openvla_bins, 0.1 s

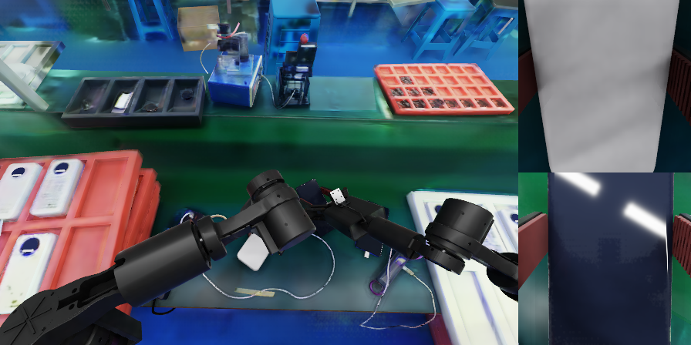R 161 71 684, -34 -18 92, 88 -41 25, 72. L 7 200 655, -1 50 86, 82 49 -28, 70. Camera 681, 1 -50 -87

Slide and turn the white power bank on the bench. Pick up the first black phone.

127 125 130 123 131 126 172 130 130 127 128 134 139 176
